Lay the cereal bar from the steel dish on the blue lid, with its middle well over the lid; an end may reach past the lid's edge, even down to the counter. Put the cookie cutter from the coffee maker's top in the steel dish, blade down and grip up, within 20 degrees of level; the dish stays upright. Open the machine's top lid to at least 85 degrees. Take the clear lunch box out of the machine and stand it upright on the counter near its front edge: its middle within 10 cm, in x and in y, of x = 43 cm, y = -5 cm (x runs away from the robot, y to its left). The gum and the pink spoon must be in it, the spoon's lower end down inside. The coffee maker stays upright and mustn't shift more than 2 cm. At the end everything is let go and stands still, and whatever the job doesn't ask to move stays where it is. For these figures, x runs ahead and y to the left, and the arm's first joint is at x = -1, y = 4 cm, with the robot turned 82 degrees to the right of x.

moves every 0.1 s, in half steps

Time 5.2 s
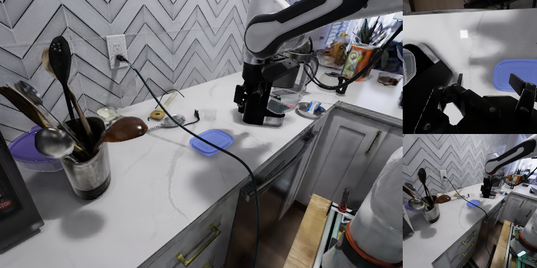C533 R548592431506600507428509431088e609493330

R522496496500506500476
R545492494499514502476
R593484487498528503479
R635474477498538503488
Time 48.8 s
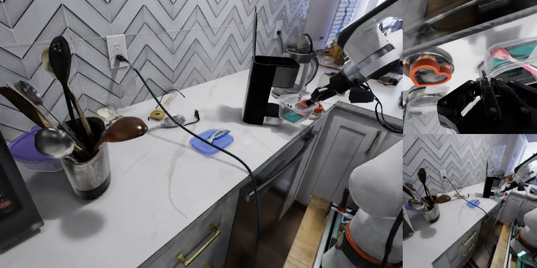C533 R612596459456581539418481447007e614494329

R400466373504494505493
R396470382506496502493
R400472387506498502493
R403482404506500502493
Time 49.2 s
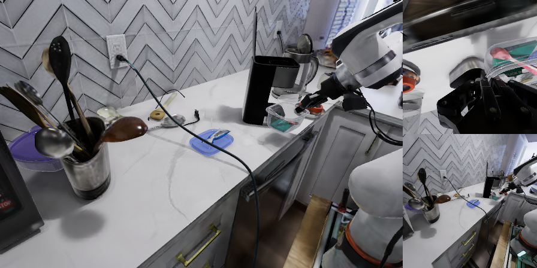C533 R595596441453581536421480442007e616496310

R406490418506502502493
R412506451506504502493
R415516479505504503493
R421526507504504505493
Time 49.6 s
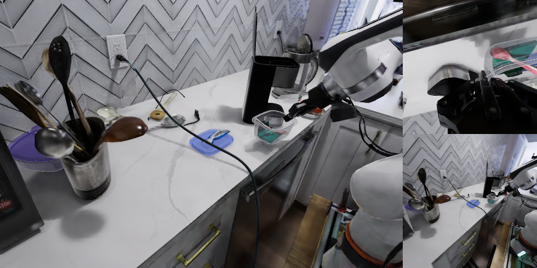C533 R583599431454581537421482441007e618499300

R427534523504504505493
R448536531502504504493
R466538533
R486530532
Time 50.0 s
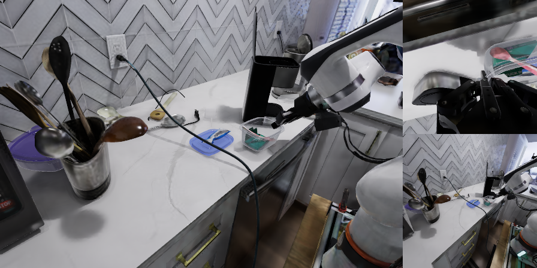C533 R573607430454581537421481442007e620497309

R497520534
R499502533e489490538
R502500530e486492529
R501500527
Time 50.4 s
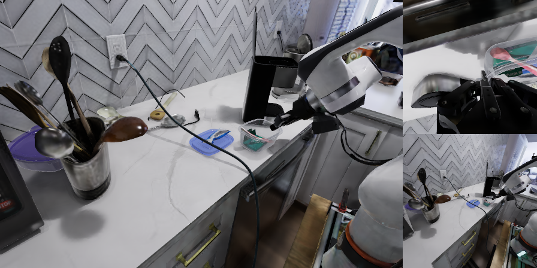C533 R572609431453580538421481442007e620496312

R502500526
R502500526
R502500526
R503500524
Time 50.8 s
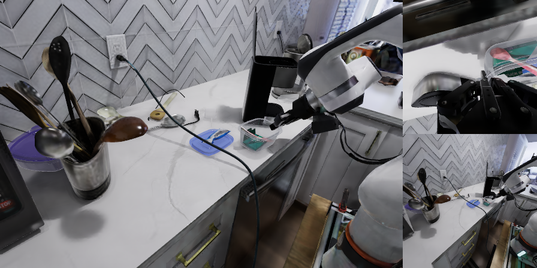C533 R572609432453579538421481442007e620496313

R502500518
R502500511
R502500504
hold
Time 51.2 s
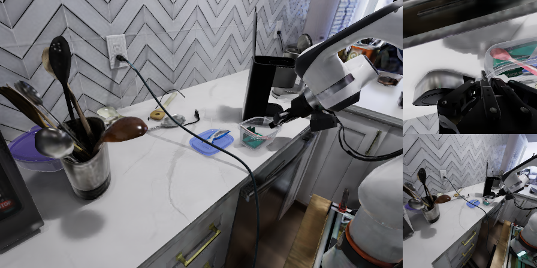C533 R573609435454580539420481443007e618495316

R502500494
R500500493
R500500493
R500500493
R500500493
R500500493
R500500493
R499500494
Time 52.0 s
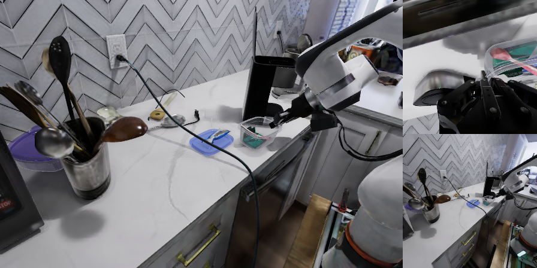C533 R573609435453580539420481442007e618495316

R499500494500500500524
R499500494500500500524
R499500494500500500522
R496490502502500501513
